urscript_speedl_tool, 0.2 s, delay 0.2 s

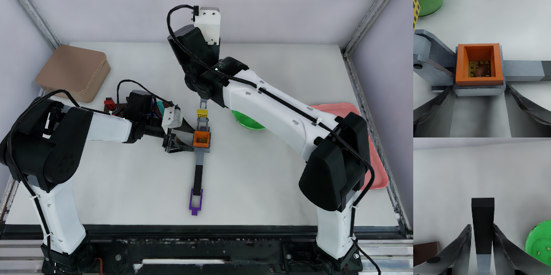R 4 495 483, 8 40 91, 100 -2 -8, 20. L -36 681 332, 97 23 -9, -9 0 -100, 58. Camera 715, 1 90 44, 100 -2 0

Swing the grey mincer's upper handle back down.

speedl(in_tool([-0.044, -0.002, -0.128, -0.01, -0.27, 0.00]), a=5) # right
rq_move(217) # right
speedl(in_tool([0.000, 0.000, 0.000, 0.00, 0.00, 0.00]), a=5) # left
rq_move(130) # left
